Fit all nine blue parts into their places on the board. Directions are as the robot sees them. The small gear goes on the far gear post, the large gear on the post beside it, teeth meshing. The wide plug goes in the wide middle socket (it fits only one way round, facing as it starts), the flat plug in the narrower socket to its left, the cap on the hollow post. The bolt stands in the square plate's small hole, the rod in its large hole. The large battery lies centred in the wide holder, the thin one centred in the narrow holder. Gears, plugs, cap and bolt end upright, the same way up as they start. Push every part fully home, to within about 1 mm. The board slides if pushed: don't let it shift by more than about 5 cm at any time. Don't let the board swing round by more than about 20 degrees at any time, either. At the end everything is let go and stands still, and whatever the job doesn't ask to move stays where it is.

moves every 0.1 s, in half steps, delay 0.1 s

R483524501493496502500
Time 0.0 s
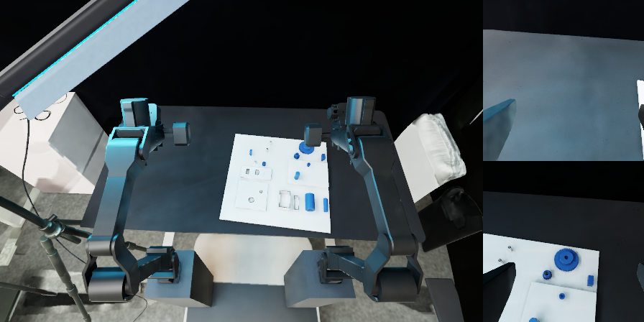C557 R563648375498565576600500503086 L439646375498562578600501501085

R439580499478490503500
R392644483461482502500
R373676458454478497500
R389662440458480492500
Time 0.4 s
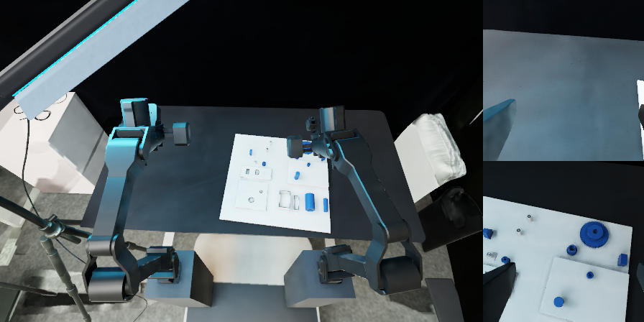C557 R548668372491578562599502512086 L439646375498562578600501501085

R430608449472486490500
R472544476489494496500
R497508497
hold
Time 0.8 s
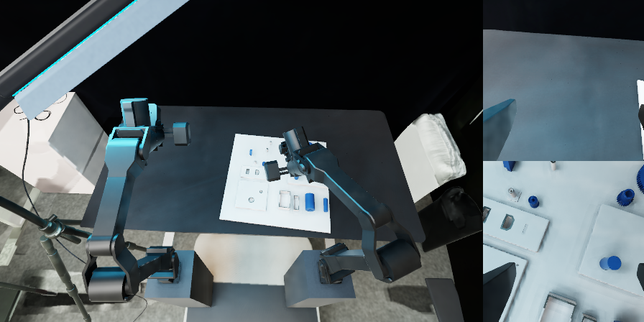C557 R536686364490588547598501520086 L439646375498562578600501501085

hold
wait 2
R512516508492504497500
R542556520471512492500
R567588527454516491500
